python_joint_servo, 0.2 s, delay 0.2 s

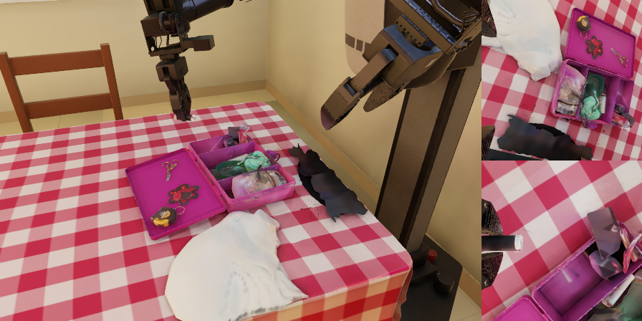R joints -61 -53 68 -76 12 -33 84, 443 -292 93, -13 12 -98, 60 80 1, 18. L joints -120 95 -103 -141 51 59 -57, 330 248 297, 13 -49 -86, -97 -26 1, 91. Camera 675 650 546, -33 -78 -53, -92 40 0
right.servo_j([-1.060, -0.916, 1.178, -1.329, 0.218, -0.579, 1.472])
right.gripper.move(0.018)
left.servo_j([-2.087, 1.654, -1.790, -2.457, 0.888, 1.021, -0.992])
left.gripper.move(0.091)

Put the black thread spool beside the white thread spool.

right.servo_j([-1.238, -0.577, 1.450, -1.411, 0.267, -0.619, 1.483])
right.gripper.move(0.004)
left.gripper.move(0.092)
